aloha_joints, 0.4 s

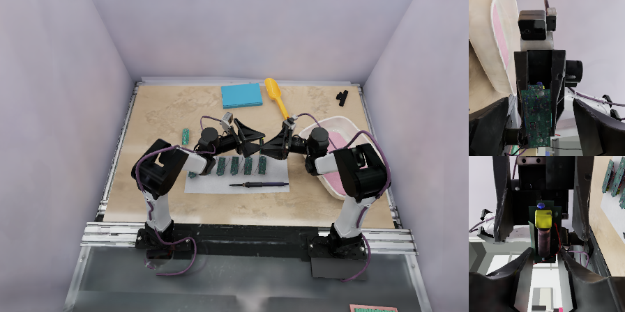R joints 15 108 40 70 -65 92, 303 -43 178, 15 99 0, -2 0 -100, 28. L joints -29 108 44 65 36 -91, 334 -28 180, 42 -91 -1, 2 0 100, 76. Camera -163 24 977, 47 4 -88, 5 -100 -2
[-0.515, 1.890, 0.761, 1.128, 0.624, -1.581, 0.86, 0.269, 1.886, 0.701, 1.214, -1.142, 1.610, 0.32]

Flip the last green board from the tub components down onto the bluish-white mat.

[-0.507, 1.891, 0.753, 1.123, 0.631, -1.578, 0.12, 0.268, 1.882, 0.700, 1.206, -1.134, 1.610, 0.11]
